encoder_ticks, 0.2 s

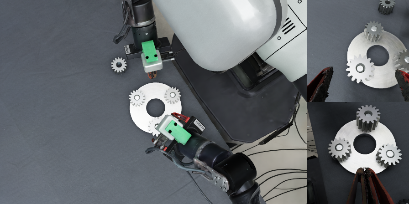R joints -18 133 -24 -83 -68 33, 170 -61 80, 26 66 -71, 93 -36 1, 0. L joints 6 128 -29 69 56 -31, 221 80 91, 23 -68 -70, -95 -32 0, 70. Camera 290 127 1012, -9 -13 -99, -83 55 0
1843,3559,1771,1101,1273,2420,0,2115,3503,1715,2834,2680,1697,70

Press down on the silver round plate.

1841,3560,1770,1099,1275,2422,0,2116,3505,1711,2834,2680,1699,70
